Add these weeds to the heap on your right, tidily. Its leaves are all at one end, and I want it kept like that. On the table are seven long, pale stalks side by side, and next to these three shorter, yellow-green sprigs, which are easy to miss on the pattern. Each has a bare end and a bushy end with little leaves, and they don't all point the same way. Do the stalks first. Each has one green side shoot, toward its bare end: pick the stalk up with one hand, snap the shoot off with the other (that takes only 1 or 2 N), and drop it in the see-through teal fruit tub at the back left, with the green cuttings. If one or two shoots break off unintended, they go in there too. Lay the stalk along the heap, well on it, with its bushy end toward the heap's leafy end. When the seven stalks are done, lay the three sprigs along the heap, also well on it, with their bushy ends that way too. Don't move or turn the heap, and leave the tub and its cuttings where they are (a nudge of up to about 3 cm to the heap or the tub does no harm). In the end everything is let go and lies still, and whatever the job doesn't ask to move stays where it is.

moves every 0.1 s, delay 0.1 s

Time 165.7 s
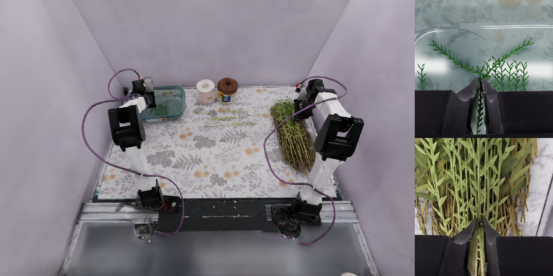C559 R614697398499592540600500501006 L414699432495566575600501507005

L501496503
L501497502
L500497502
L500497502
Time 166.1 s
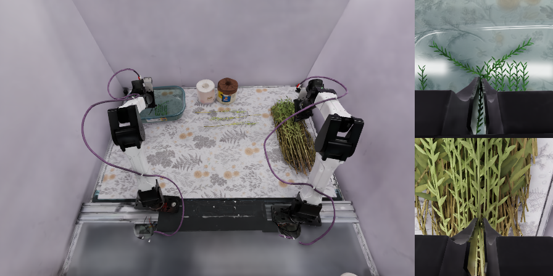C559 R614697398499592540600500501006 L414699432495566575600501505005

L500497502
L500497502
L500497502
L500497502
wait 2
L500502499
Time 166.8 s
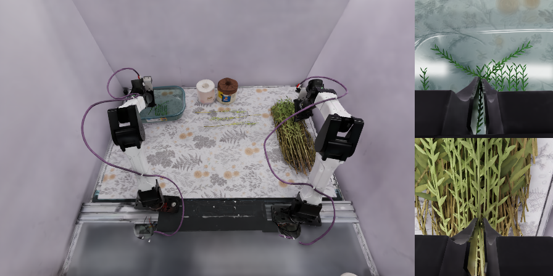C559 R614697398499592540600500501006 L413698433495565576600501505005

L500502498
L500502498
L500502498
L500502499
L500502498
R500499500500500500521 L500502499500500500519
R500499500500500500521 L500502499500500500519
R500499500500500500519 L500502499500500500517
L500502499
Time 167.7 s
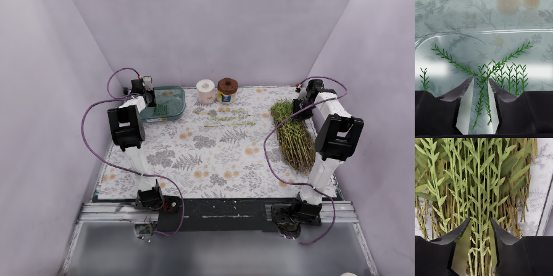C559 R614697398499592540600500501025 L413698433495565576600501505022

L500502499
L500502499
L500502499
R500488500 L500491499
R499476500 L500480499
R480463500499506502500 L500458499
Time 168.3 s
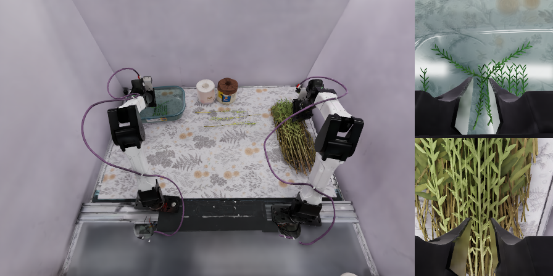C559 R613696397499592539600500501026 L413698433495565576600501505022

R462455501499511503500 L500436500
R438465497496524507500 L500410501
R419477493493535510500 L502395498503502501500
R417487491492545513500 L513396480503504500500
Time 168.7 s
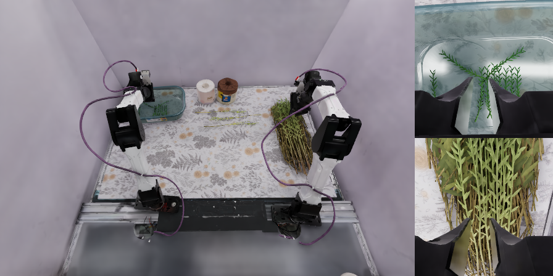C559 R603687399500592538600504491026 L413686435496566575600501505022

R424492491491552514500 L524405464502507500500
R433497493490557514500 L541435440500510499500
R438503495489558514500 L552456430501512499500
R436508494487558514500 L562477424502513499500
